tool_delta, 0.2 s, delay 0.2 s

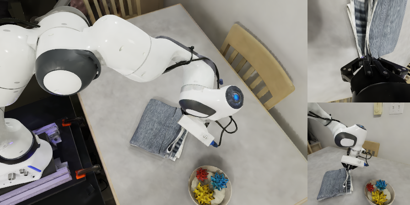R 140 880 458, -27 92 28, -78 -38 50, 10. Camera 931, 0 85 52, 100 0 0

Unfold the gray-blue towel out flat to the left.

R497510481500500500490
